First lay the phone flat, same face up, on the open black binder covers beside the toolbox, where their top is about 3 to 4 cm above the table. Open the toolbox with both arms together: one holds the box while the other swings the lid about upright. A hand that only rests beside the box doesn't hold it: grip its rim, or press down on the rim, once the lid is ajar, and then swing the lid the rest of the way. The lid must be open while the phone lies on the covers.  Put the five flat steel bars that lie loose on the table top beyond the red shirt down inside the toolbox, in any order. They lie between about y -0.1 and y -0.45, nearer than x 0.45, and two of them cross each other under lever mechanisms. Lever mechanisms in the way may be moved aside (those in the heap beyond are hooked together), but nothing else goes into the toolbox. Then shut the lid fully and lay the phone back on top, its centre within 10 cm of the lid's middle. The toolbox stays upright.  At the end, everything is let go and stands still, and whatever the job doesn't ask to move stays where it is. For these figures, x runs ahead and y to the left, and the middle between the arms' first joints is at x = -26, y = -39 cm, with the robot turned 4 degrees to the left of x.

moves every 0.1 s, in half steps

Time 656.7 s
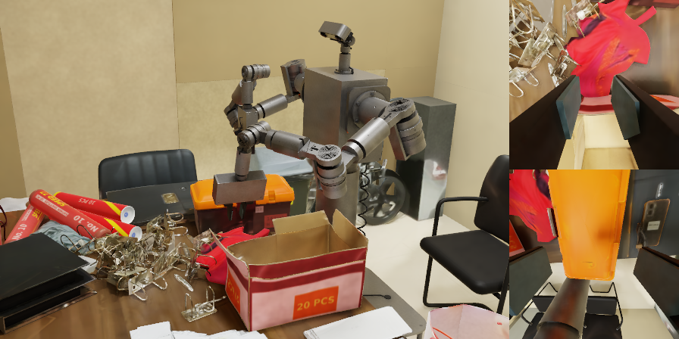C520 R494658736502600493477508597084e479632780 L486678634488595530595502532031e550614582

L496500494e500464494
Le499464497
Le499466497
Le499466497
Le499466497
Le499466497
L499510515504504500500e499508504
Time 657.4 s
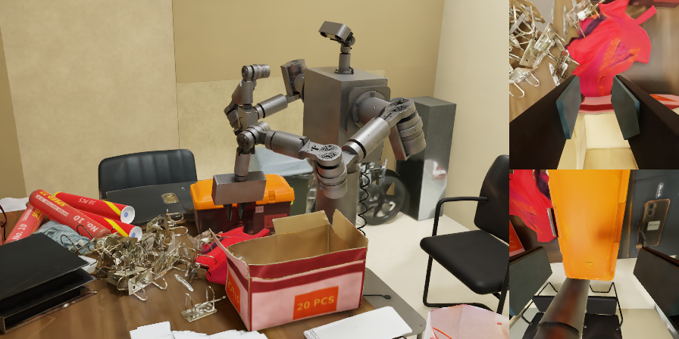C520 R494658736502600493477508597084e479632780 L486679634487594532595502531031e550615583

L496530556517510500500e490526515
L495550605534516500500e485548529
L495566639544516502500e482566542
L493570657549512505500e485578552
